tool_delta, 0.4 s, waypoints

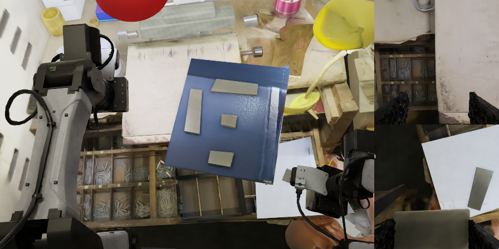R 243 837 279, -29 95 14, 26 -6 96, 60. L -215 602 432, -3 88 47, 100 3 0, 50. Camera 816, -7 86 51, 100 8 0

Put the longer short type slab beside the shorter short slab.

R514458445509500524459 L482460482493499506501
